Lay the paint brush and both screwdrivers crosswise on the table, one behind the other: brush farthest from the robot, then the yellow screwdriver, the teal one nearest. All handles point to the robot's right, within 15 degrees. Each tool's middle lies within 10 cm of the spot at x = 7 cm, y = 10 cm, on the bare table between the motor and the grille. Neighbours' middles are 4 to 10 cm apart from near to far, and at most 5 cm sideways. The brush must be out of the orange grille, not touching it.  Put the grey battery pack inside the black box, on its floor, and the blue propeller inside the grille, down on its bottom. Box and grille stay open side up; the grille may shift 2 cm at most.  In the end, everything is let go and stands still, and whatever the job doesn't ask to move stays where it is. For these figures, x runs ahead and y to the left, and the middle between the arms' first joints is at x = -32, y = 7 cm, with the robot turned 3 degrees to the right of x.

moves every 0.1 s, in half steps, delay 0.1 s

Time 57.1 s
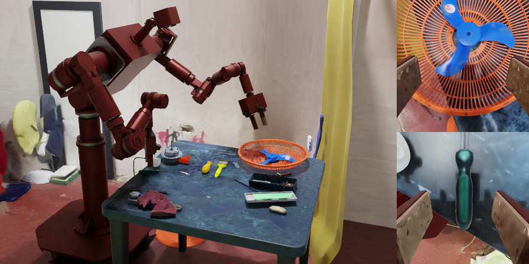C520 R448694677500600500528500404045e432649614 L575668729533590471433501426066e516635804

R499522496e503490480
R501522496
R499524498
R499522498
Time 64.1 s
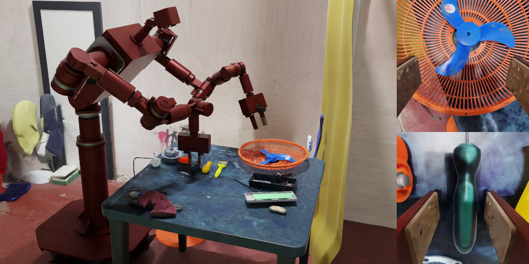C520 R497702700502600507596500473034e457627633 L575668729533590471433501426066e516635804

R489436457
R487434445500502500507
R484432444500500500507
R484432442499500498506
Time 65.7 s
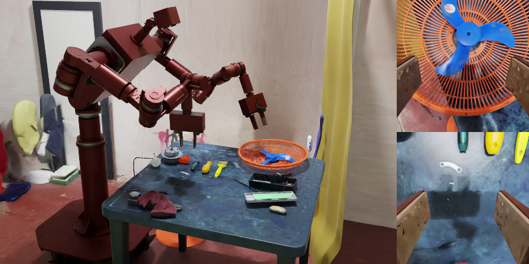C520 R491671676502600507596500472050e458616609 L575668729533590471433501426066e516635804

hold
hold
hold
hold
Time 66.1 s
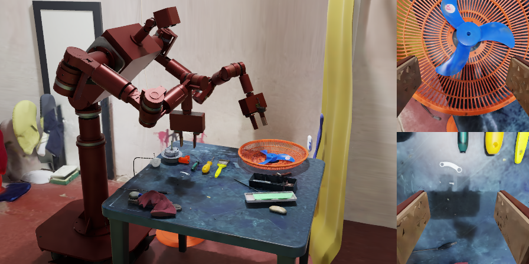C520 R491671676502600507596500472050e458616609 L575668729533590471433501426066e516635804

hold
hold
hold
hold
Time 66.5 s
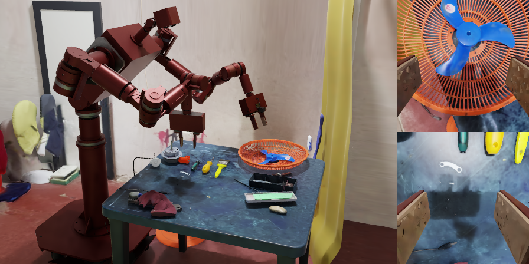C520 R491671676502600507596500472050e458616609 L575668729533590471433501426066e516635804

done
